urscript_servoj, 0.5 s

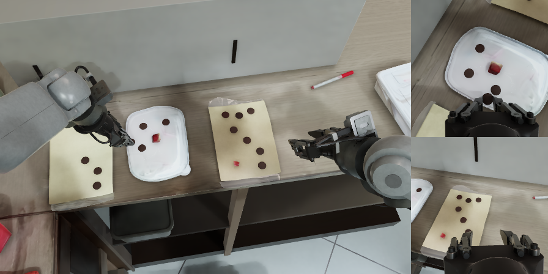R joints 53 8 -89 126 119 -36 39, 497 -255 154, 62 17 -77, 26 -97 0, 53. L joints -48 -68 117 -66 -85 23 39, 616 150 38, 14 -31 -94, -91 -42 1, 20. Camera 118 27 916, 48 -8 -88, -16 -99 0
servoj([0.9262, 0.1478, -1.5510, 2.1992, 2.0756, -0.6281, 0.6810]) # right
rq_move(103) # right
servoj([-0.8454, -1.1834, 2.0469, -1.1581, -1.4812, 0.4010, 0.6745]) # left
rq_move(197) # left

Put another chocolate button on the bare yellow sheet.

servoj([-0.8595, -1.0881, 2.1059, -1.1056, -1.4350, 0.3471, 0.7482]) # left
rq_move(227) # left
